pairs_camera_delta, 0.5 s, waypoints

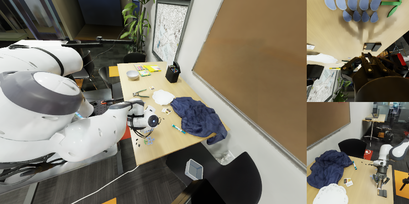R -111 116 839, -32 3 95, -92 20 -32, 21. Camera 754, 10 -68 -73

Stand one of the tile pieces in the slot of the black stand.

position x=-1 y=+4 z=+8 rotation rx=+0.2 ry=-0.4 rz=+0.0 grip=-20
